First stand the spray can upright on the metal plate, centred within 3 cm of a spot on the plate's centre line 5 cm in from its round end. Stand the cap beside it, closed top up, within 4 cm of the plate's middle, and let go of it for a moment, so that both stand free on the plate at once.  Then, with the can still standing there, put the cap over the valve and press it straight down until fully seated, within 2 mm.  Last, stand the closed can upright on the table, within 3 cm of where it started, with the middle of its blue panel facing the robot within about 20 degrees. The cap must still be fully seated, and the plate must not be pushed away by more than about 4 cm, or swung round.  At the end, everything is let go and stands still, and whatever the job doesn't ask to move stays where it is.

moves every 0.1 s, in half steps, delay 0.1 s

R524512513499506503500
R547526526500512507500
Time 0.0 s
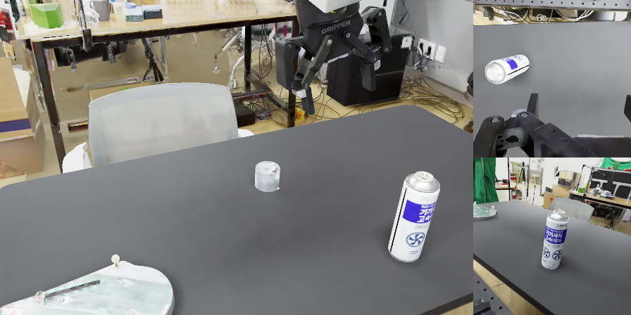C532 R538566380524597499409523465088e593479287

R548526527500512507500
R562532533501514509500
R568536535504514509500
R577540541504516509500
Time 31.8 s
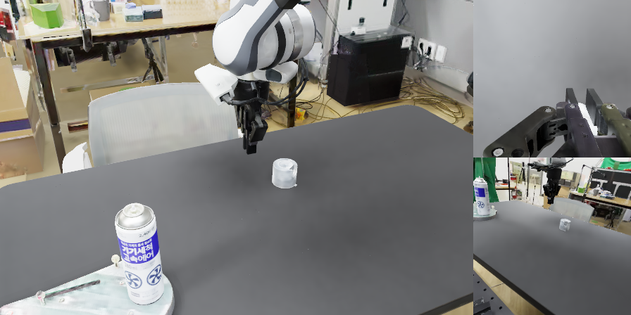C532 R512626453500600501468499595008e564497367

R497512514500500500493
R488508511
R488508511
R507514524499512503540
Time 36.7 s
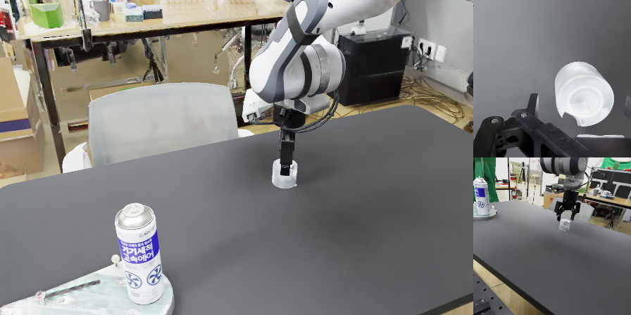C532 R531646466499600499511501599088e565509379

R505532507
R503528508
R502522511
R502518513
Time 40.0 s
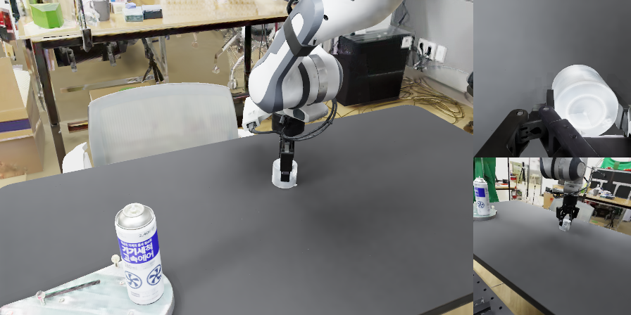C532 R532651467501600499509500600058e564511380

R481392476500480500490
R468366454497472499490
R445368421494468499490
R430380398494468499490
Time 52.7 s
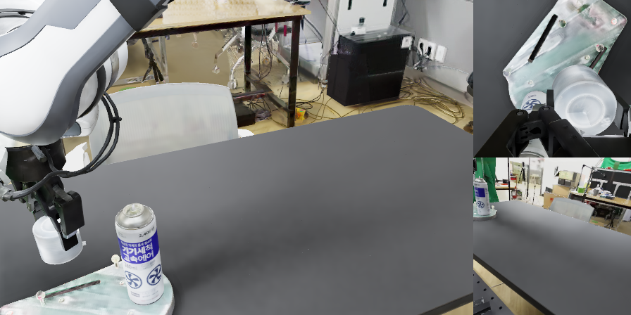C532 R439606366501600502421500561058e544491339

R567398527497494502490
R584436534497494502490
R592472531498494501490
R590494528
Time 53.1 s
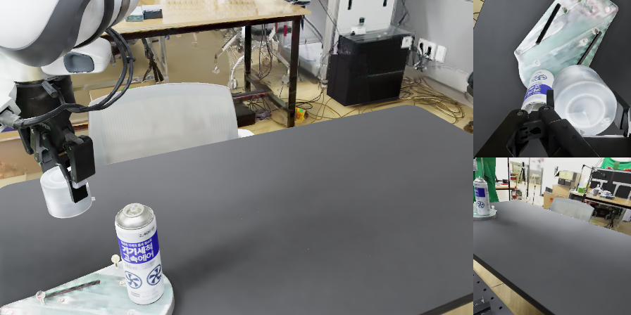C532 R447593371501600501421500561058e553484335

R578502521
R563502517498496504490
R550502516499496506490
R536500514499496506490
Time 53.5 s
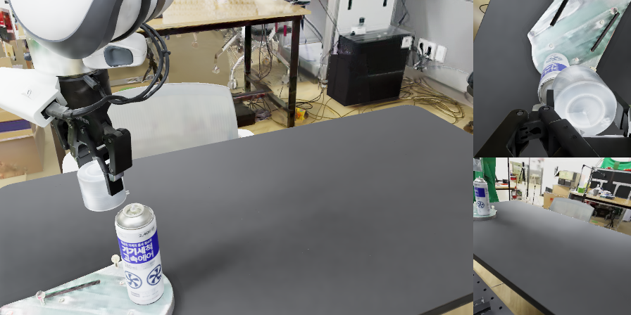C532 R457593373504600500421503561058e558482333

R529498514500494507490
R525498512500494507490
R524498513500494507490
R525498515500496507490
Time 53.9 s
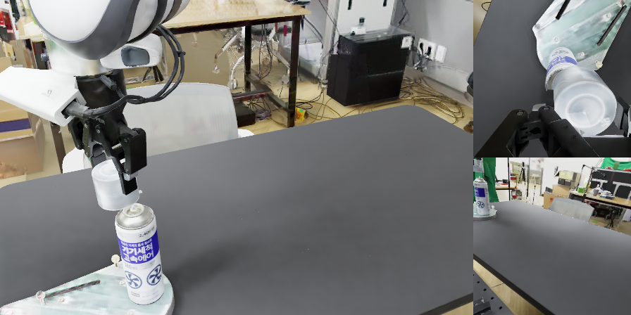C532 R461594374504600500421503561058e560480332

R523498516500496507490
R522496514500496507490
R515496511500494507490
R508496509500494507490
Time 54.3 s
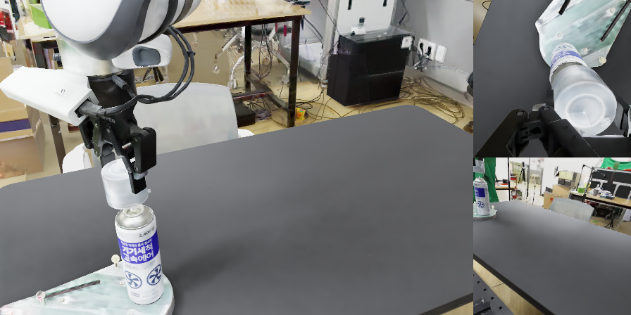C532 R463594375504600500421503561058e561480331

R505496507500494507490
R503496508500496507490
R503496508500496507490
R505496507501496504490
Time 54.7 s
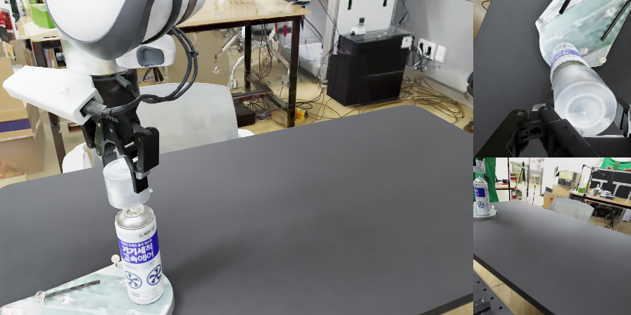C532 R463594376502600500420502560058e562479330

R505496504
hold
hold
R498500497
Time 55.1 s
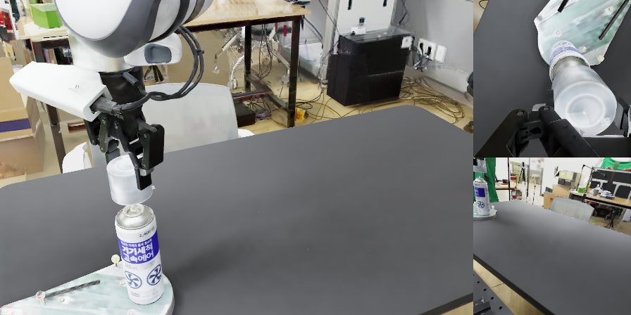C532 R464593376501600500419500559058e563479330

R496502498
hold
hold
hold
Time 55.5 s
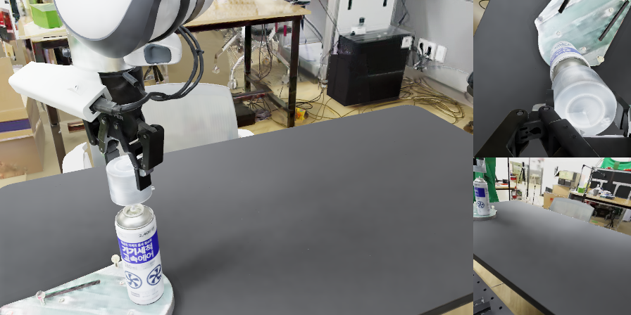C532 R464594376501600500419500559058e563479330

hold
R499518498
R499534496
R498546494
R498552497
R496542501
R495534503
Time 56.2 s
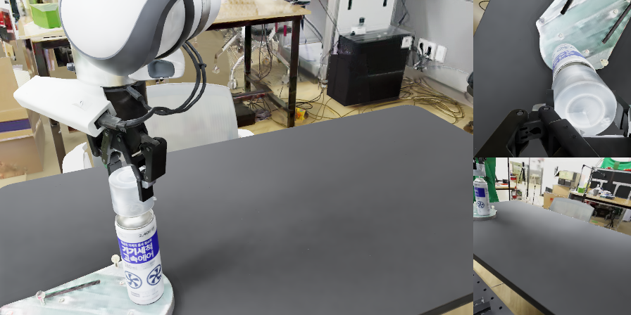C532 R465599375500600499419501559058e562480331

R495528503
R496526505
R496526505
R497528507
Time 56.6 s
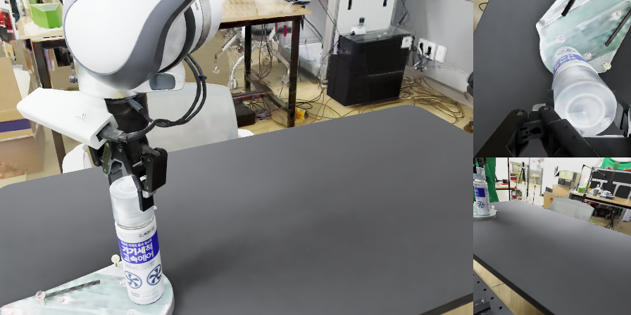C532 R465602374500600498419501559058e561480332

R497528507
R497530507
R497530507
R499526506
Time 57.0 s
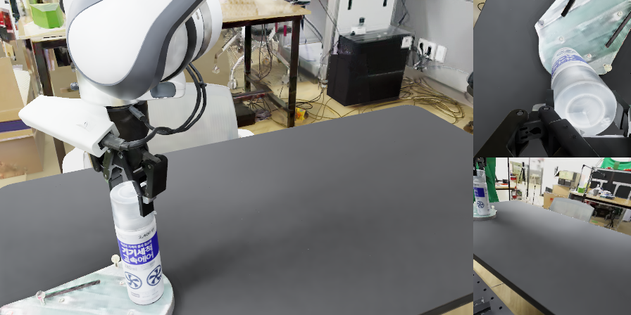C532 R464604375499600499419500558058e560481333

R501524504
R501524502
R501524502
R501524502
R501524502
R500524500
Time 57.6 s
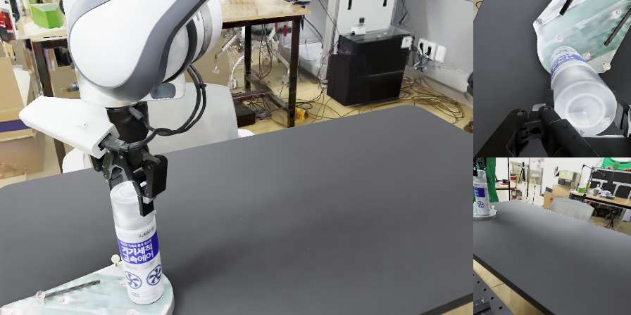C532 R464605375500600500419500559058e560481333

R497518499
R499514498
R499514498
R499514498
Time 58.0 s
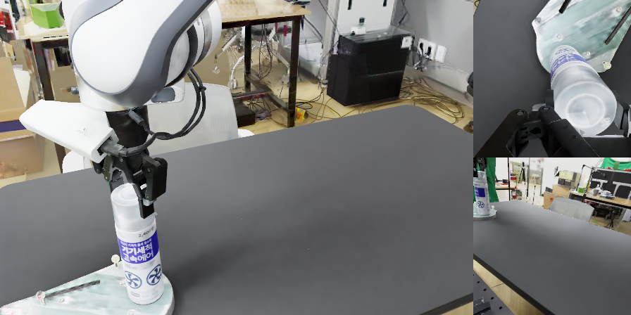C532 R464605375500600501420500559058e560481334

R499514498
R499514498
R499514498
R499514498
R499514498
R499514498
R499514498
R499502498
R499490498
R499472498
R499456498
R499438498
R499420498
R499422498
R498430497
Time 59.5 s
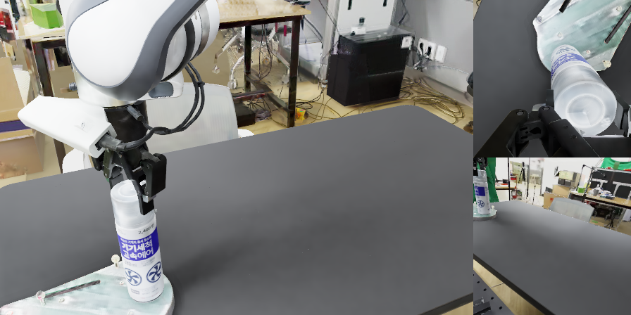C532 R464602376501600501420500560058e560481333

R501444494
R500454493
R500458493
R500458493
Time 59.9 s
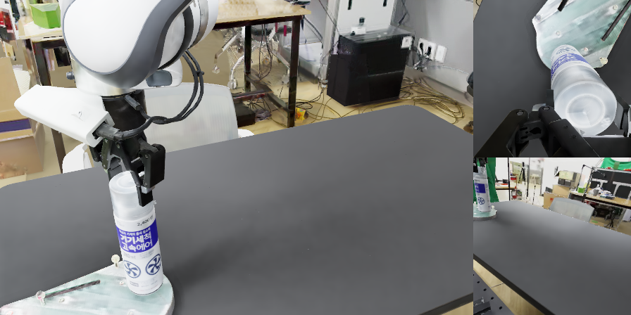C532 R464600376501600501420500560058e561480332

R500462493
R499470496
R501484497
hold
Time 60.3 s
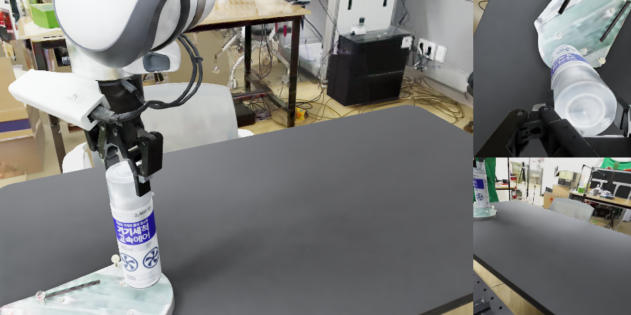C532 R464595375501600500420500560058e563479330

R500506500
R501510502
R499510503
R499510503
R499510503
R499508503
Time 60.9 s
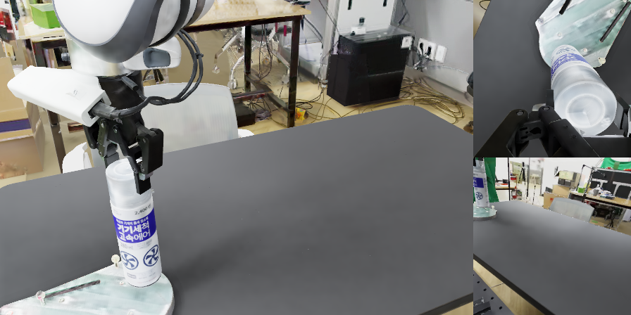C532 R464595375501600500419501559058e563479330

R499506503
R498502504
R497500502
R497498502
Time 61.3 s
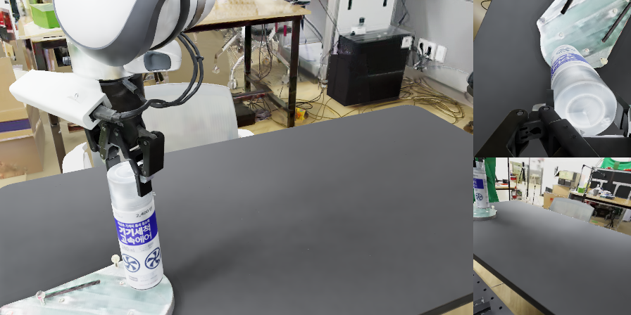C532 R465596375502600500420501559058e563479330

R497498502
R497498502
hold
hold
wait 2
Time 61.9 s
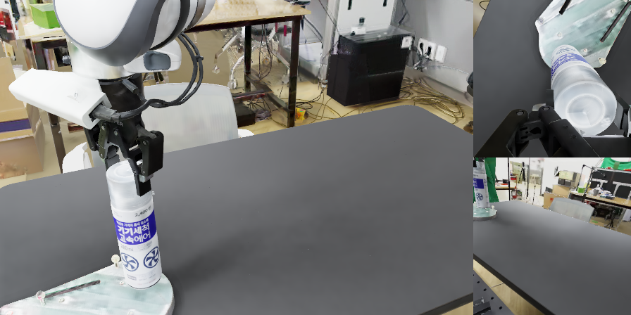C532 R464595375501600500419501559058e563479330

hold
R529496507
R558492513
R561490514
R581488515
R592486514
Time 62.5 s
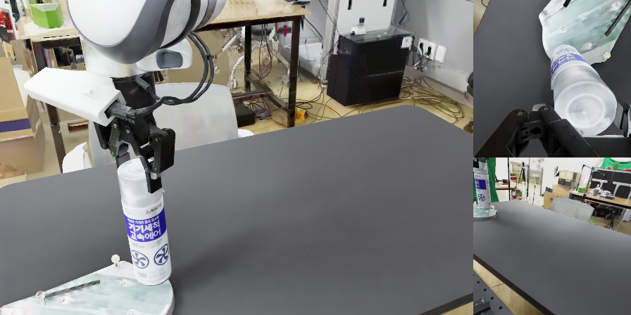C532 R470595378502600499419502559058e565478329

R605486515
R590488511
R593490511
R596494512
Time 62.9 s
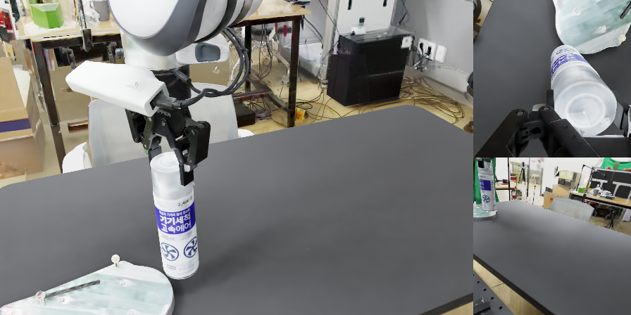C532 R481595381502600499419502559058e571476324

R604496513
R587496510
R588496512
R591496512
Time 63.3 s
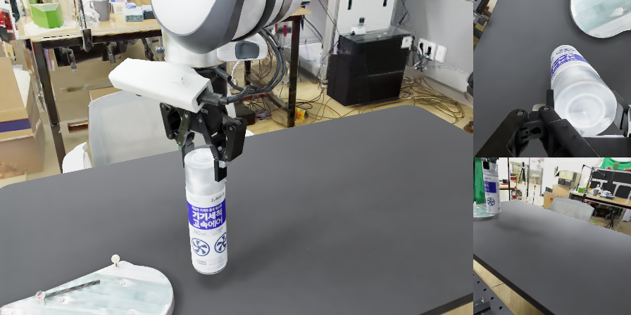C532 R493595384502600499419502559058e577475319

R600498514
R584496510
R587496510
R590496511
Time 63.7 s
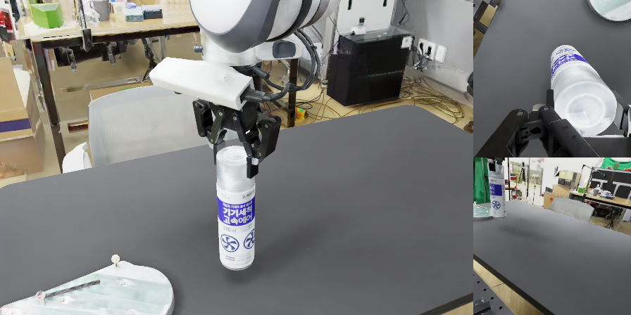C532 R505596387502600499419502559058e581474315

R600496514
R583496511
R586496511
R587496510
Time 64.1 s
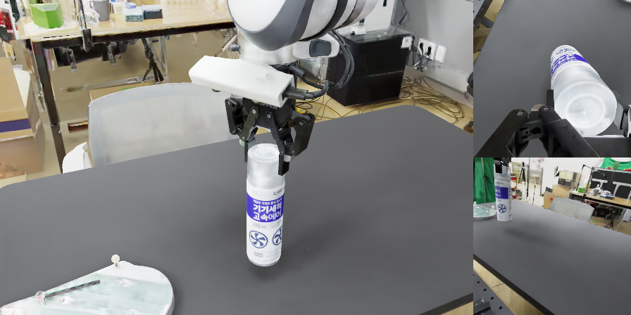C532 R517596390501600499419502559058e586474311

R598496515
R581496512
R584496512
R588496515
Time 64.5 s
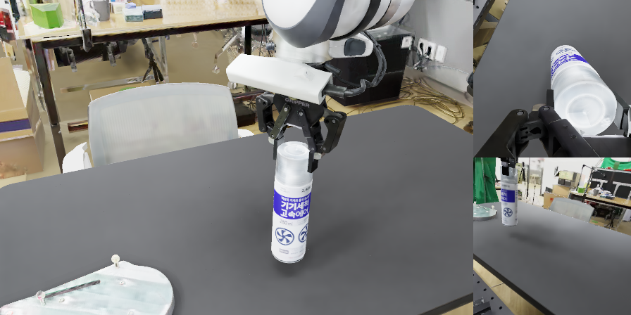C532 R528597392500600498420501559058e589474308

R600498518
R586496516
R589496516
R592496517506500498490
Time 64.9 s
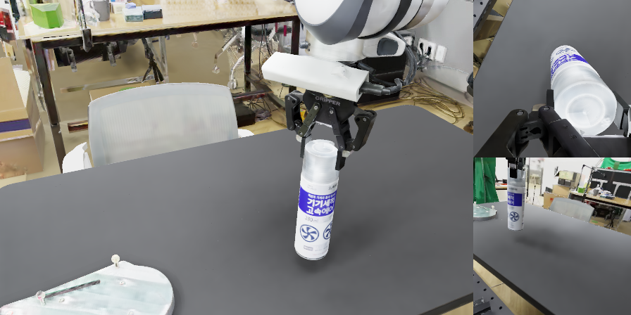C532 R539597395499600498420501560058e592475305

R601496520506500498490
R585496514
R588496515
R591496515505500497490
